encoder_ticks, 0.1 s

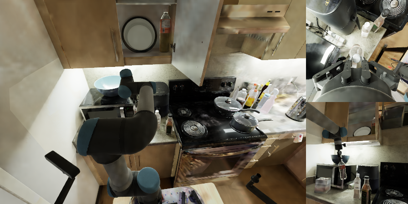R joints -188 -94 100 -106 -97 56, 514 37 341, 16 -13 -98, -89 -44 -8, 27. Camera -300 23 935, 80 -13 -58, -16 -99 0
-89,982,3183,838,950,2684,27

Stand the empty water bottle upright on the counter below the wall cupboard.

-88,975,3304,806,1003,2707,0
